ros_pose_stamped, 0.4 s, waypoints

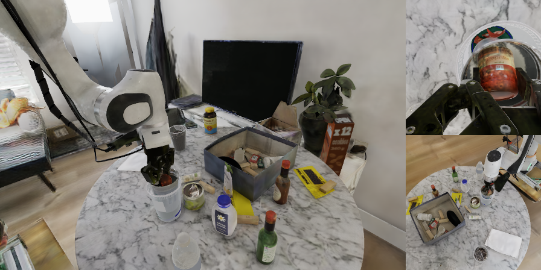R 433 20 154, -3 -1 -100, 96 27 -3, 45. Camera 159 -412 578, 66 59 -48, 64 -77 -6
pose: {position: {x: 0.4327, y: 0.0201, z: 0.1536}, orientation: {x: -0.605, y: -0.796, z: 0.014, w: 0.010}}
gripper: {position: 0.0448}

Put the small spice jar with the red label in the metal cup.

pose: {position: {x: 0.4385, y: 0.0215, z: 0.1459}, orientation: {x: -0.614, y: -0.790, z: 0.013, w: 0.006}}
gripper: {position: 0.0046}
